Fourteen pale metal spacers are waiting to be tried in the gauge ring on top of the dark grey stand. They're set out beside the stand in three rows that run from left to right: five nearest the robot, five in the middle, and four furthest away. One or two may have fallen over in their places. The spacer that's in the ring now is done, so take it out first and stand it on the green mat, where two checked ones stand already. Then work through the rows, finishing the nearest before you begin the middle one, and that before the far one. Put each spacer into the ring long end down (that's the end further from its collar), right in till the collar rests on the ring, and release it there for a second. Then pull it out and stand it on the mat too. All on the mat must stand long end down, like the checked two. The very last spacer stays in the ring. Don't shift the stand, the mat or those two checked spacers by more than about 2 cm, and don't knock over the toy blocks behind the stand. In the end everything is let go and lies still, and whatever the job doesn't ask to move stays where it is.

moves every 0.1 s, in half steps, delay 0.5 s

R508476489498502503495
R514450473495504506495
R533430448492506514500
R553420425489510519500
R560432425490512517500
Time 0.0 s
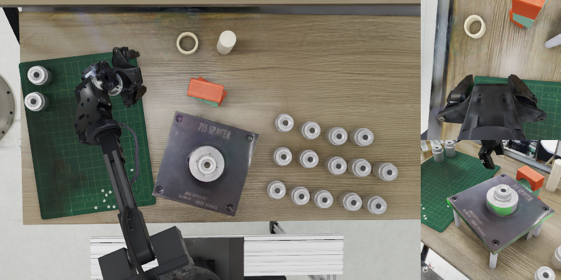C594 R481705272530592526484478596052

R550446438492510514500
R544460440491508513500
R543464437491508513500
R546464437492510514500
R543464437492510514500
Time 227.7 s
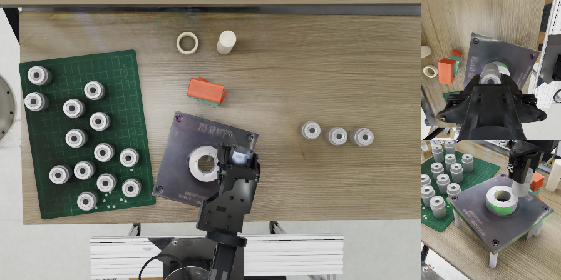C594 R517676234499600502502498600030

R492502497
R492502497
R494502498
R496496499
R496492502
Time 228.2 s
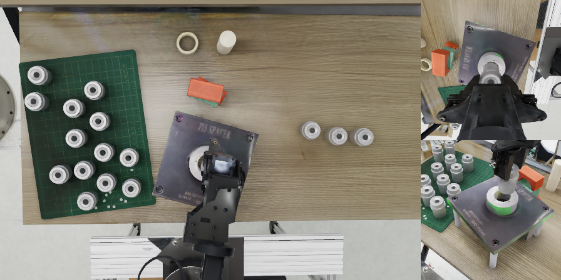C594 R512676232499600501501499600030

R498488503
R497488500
R497490500
R499490502
R499492502
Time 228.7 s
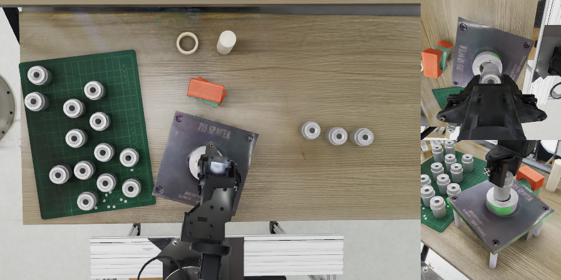C594 R511679230499600499501501600030

R499494502
R499496502
hold
hold
hold
R500504500497500500490
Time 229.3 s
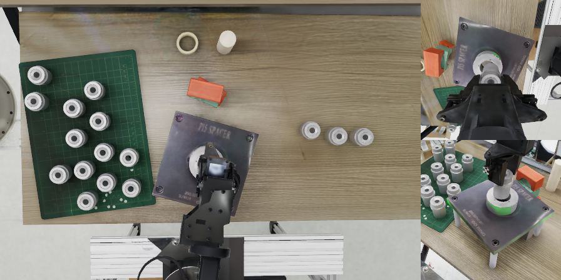C594 R511678230499600500501500600030

R498510499
R498516499494500501490
R498518499492500501490
R500520500494500501490
R500524497
R500522497
R500522497
R500524497
R500522497
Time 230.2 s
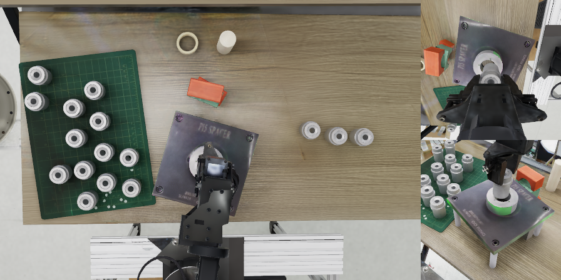C594 R510679230500600500500500600030

R500522500
R500524497
R499520494
R500520497
R500522497
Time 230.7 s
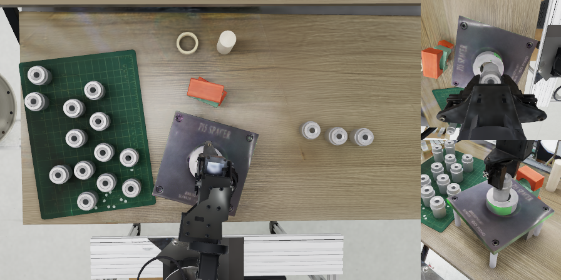C594 R511681231500600501501499600030

R500520497
R498520496494502501490
R499522494493502502490
R501520496
R500520497
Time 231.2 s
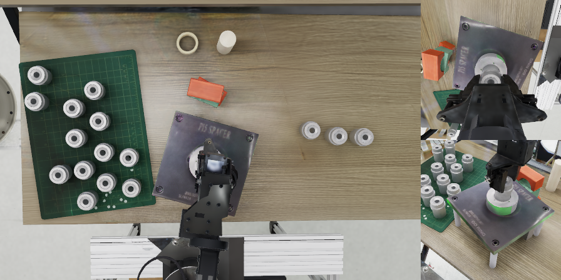C594 R511683232500600502501498600030

R501522496
R501520496
R501516496
R499512494
R501510496
